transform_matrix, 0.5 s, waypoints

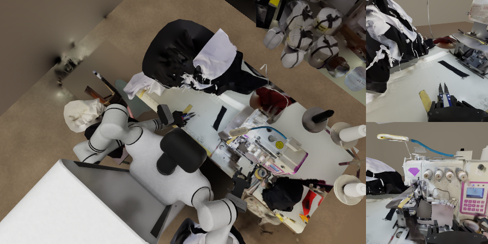R 217 -273 115, 91 22 -34, 24 -97 1, 39. L 244 122 59, 72 -32 -61, -40 -91 0, 26. Camera 3 -71 1375, 16 14 -98, 66 -75 0
right matrix: 0.333 0.240 0.912 0.217 0.088 -0.971 0.224 -0.273 0.939 0.005 -0.345 0.115; gripper: 0.039
left matrix: 0.562 -0.404 0.721 0.244 -0.247 -0.915 -0.320 0.122 0.789 0.001 -0.614 0.059; gripper: 0.026

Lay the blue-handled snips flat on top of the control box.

right matrix: 0.335 0.241 0.911 0.217 0.088 -0.971 0.224 -0.273 0.938 0.005 -0.346 0.115; gripper: 0.040
left matrix: 0.323 -0.846 0.424 0.285 -0.520 -0.533 -0.667 0.086 0.791 -0.005 -0.612 0.155; gripper: 0.009
